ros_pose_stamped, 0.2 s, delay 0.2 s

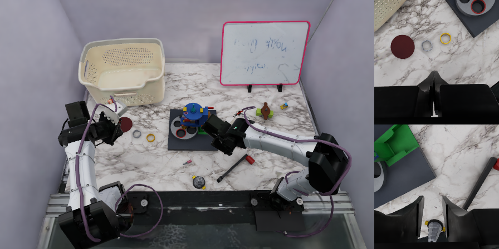R 207 -94 96, 46 -11 -88, -50 -85 -16, 32. L 234 296 176, 59 -46 -67, -61 -79 0, 0. Camera -168 55 940, 49 -1 -87, -1 -100 1
right_pose: {position: {x: 0.2074, y: -0.0941, z: 0.0959}, orientation: {x: -0.931, y: 0.274, z: -0.242, w: 0.013}}
right_gripper: {position: 0.0324}
left_pose: {position: {x: 0.2342, y: 0.2960, z: 0.1764}, orientation: {x: 0.864, y: -0.296, z: 0.384, w: 0.133}}
left_gripper: {position: 0.0000}

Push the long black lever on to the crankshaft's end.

right_pose: {position: {x: 0.1580, y: -0.1407, z: 0.1145}, orientation: {x: -0.912, y: 0.385, z: -0.138, w: -0.040}}
right_gripper: {position: 0.0329}
left_pose: {position: {x: 0.2339, y: 0.2959, z: 0.1763}, orientation: {x: 0.865, y: -0.295, z: 0.384, w: 0.134}}
